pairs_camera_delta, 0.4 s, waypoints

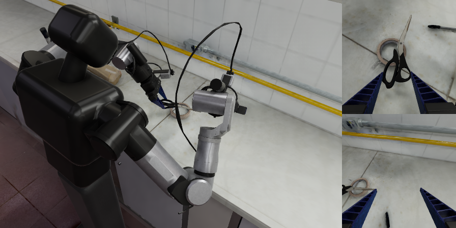R 214 -39 1097, 30 -9 95, 92 27 -27, 103. L -29 -53 1268, 58 67 46, -11 63 -77, 66. Camera 907, 0 -72 -69

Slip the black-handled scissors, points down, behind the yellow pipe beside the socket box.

L: position x=-9 y=-73 z=-27 rotation rx=-19.9 ry=-7.3 rz=-19.9 grip=-41
